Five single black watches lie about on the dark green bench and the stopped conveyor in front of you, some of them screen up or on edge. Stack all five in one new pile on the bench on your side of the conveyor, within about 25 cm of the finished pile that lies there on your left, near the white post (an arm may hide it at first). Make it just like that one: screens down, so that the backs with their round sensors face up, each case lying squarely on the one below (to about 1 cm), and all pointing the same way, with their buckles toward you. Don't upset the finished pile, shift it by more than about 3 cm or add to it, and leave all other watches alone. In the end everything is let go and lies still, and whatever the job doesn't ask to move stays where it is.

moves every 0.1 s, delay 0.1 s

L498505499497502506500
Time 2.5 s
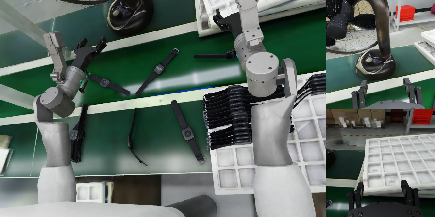C564 R503628358486527595599501514072e514624216 L391628358516526595599501483073e377626217

L496509497494503513500
L493513496489507522500
L492517495486511527500
L488518495484515532495
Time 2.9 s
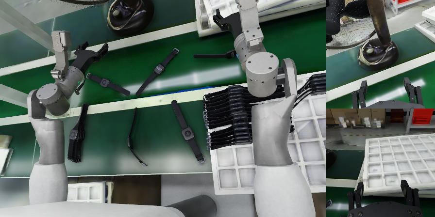C564 R503628358486527595599501514072e514624216 L388635356515547587591528469072e364620223

L487523494482519534495
L485523494482522534495
L484524493481524532500
L483523494480526530500
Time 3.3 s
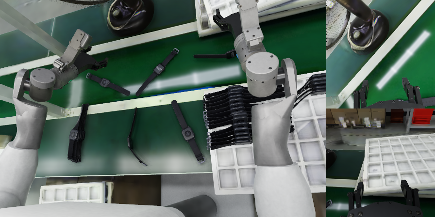C564 R503628358486527595599501514072e514624216 L384645352513572568561548437067e347607235

L482523495480528528500
L482522495480530525495
L482522495479531522495
L482522495479533518495
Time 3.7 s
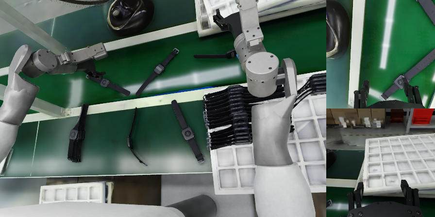C564 R503628358486527595599501514072e514624216 L378657348507594533502533406062e342590252

L484522495478534515500
L484520496480529511500
L488517498483525508500e525481533
L490512498488518505500e519482525
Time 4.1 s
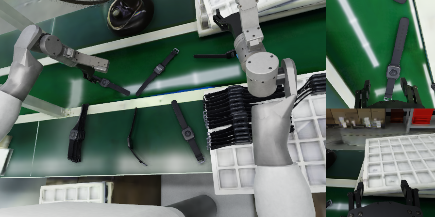C564 R503628358486527595599501514072e514624216 L374666345503600507462507408060e348584263

L490506500492512504500
L494503500496505502500
hold
hold
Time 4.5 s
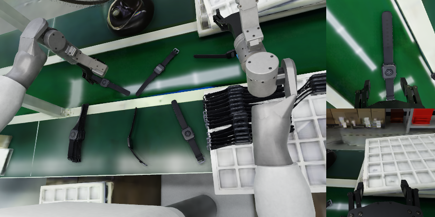C564 R503628358486527595599501514072e514624216 L372667345500600500453499412060e353581269

hold
L497506500
L494513498
L492522496500499500500
L491527495500498500500
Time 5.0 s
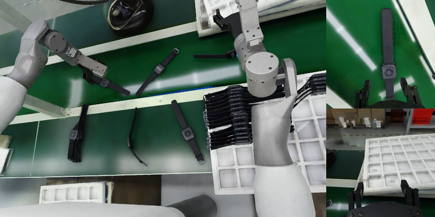C564 R503628358486527595599501514072e514624216 L370671345500600500453500412060e354582269

L493525495e504501502
L496521496e506499504
L495512499
L499508500
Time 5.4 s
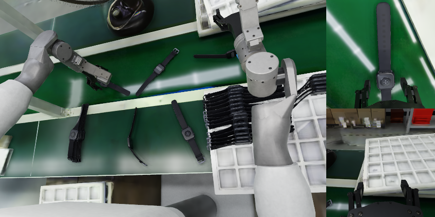C564 R503628358486527595599501514072e514624216 L367679343499600500454500411060e355583269

L501504500500500499465
L501502499499500500465
L500501499500500500477
L500501499500500500489
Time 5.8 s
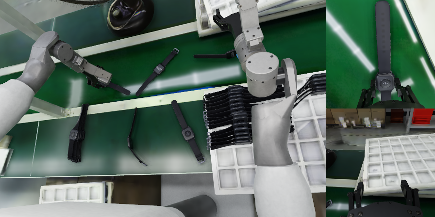C564 R503628358486527595599501514072e514624216 L368680344500600500454500411037e356583269

L500501499500500500489
L500501499500500500489
hold
hold
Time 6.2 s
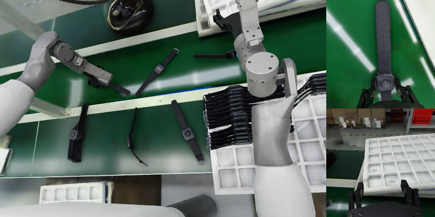C564 R503628358486527595599501514072e514624216 L368680343500600500454500411037e356583269

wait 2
L500490500
L500480500
L501465495500493499490
L502456489501486499490
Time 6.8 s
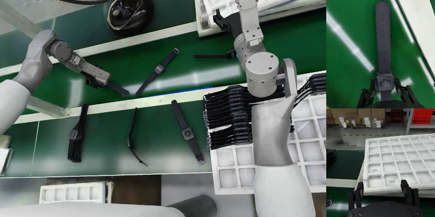C564 R503628358486527595599501514072e514624216 L368674341500600499458499409037e351581266

L502464475501475500490
L504474463501466500490e464481475
L505488455500463499490e468484474
L501493456500464501490
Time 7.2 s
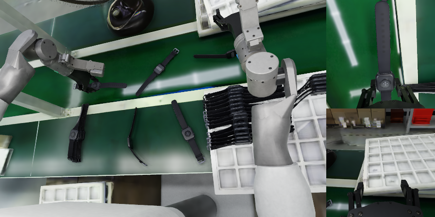C564 R503628358486527595599501514072e514624216 L368663328500600500504500400037e339576257

L503497455500463500490
L504499454500463499490
L503499454500463500490
L504499455500462500490
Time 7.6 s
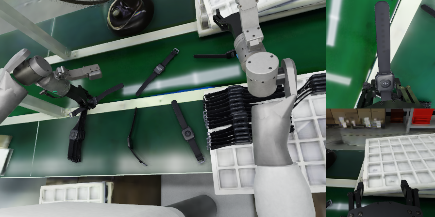C564 R503628358486527595599501514072e514624216 L370663311502600500554499416037e331574248

L499498451499458502490e483454489
L494497440498447504490e481462477
L489498423495437505490e478469465
L486499408492428505490e476472455
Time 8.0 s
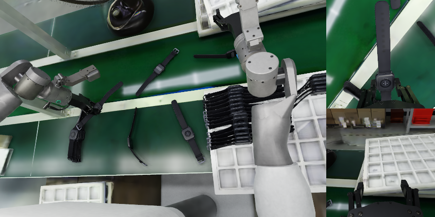C564 R503628358486527595599501514072e514624216 L375663307508599507572499431037e327568244

L482508400489426506490e478478455
L477517394486425507490e481483456
L473524402483437509490e486490467
L473528415482453509490e492496479
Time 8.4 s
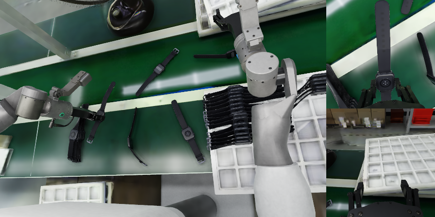C564 R503628358486527595599501514072e514624216 L374667290505600508598496483037e323565236

L480521439485473508490e496499489
L494508477495494503490
L502499502
L501499501
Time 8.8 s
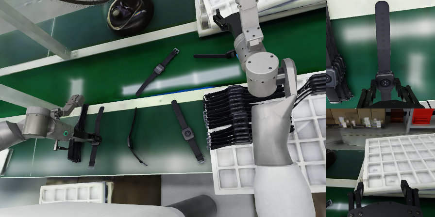C564 R503628358486527595599501514072e514624216 L371671279500600500600500497037e322564233

L501499502
L501499502
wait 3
L501507500
L501514500
L500518498
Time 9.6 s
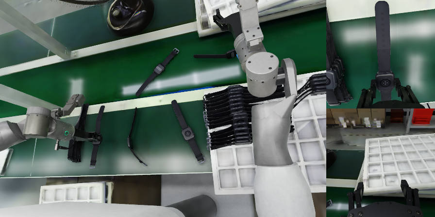C564 R503628358486527595599501514072e514624216 L371674280501600501600499498037e322565234

L500518497
L500514497
L500509497
L499505498499500500522
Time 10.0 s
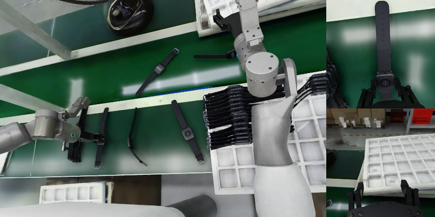C564 R503628358486527595599501514072e514624216 L372678280501600501600500498037e323567236

L499503498499500500522
L499502498499501500516
L500501498
L499501498
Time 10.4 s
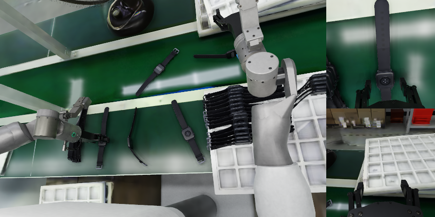C564 R503628358486527595599501514072e514624216 L372679280501600500600499497057e323567236

L499501498
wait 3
L500490500
L501479501
L514474519503505500500
L526475534505509500500
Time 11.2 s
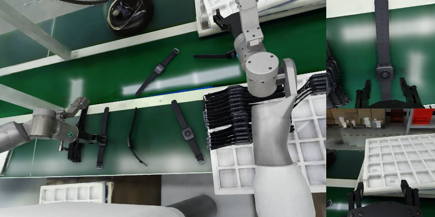C564 R503628358486527595599501514072e514624216 L372673280500600499600500495057e324567238

L539483546506513499500
L542492553506515499500
L544496555506516498500
L545497555506516498500e530517537
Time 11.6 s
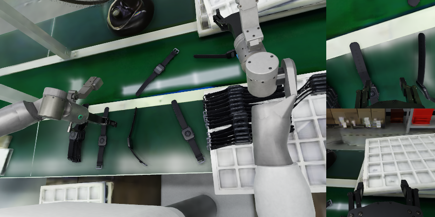C564 R503628358486527595599501514072e514624216 L389670299502600506597500474057e332570251

L545497554506515498500e533517535
L547499551505515497500
L545499552505515497500
L544497553505515497500
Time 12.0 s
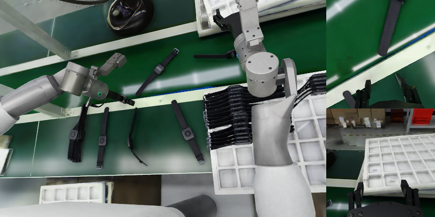C564 R503628358486527595599501514072e514624216 L409670322508599514586500450057e348575267

L544497553505515497500
L544497553505515497500
L538497546504513497500e547487527
L531497540503511498500e544484522
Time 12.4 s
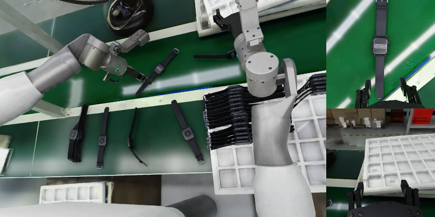C564 R503628358486527595599501514072e514624216 L425670339516597516575498434057e363575276

L519497532503508499500
L514497523502505499500
L506498512
L503498505
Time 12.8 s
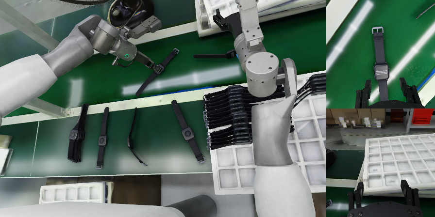C564 R503628358486527595599501514072e514624216 L431669348519597517569499428057e374572281

L500499501
L501498501
L501498501
hold
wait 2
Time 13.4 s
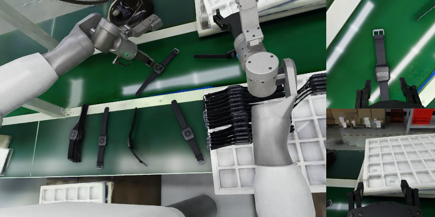C564 R503628358486527595599501514072e514624216 L431669348519597517569499428057e375572281

L500510502501499500500
L499520504501497500500
L498527501
L498527500
L499520498
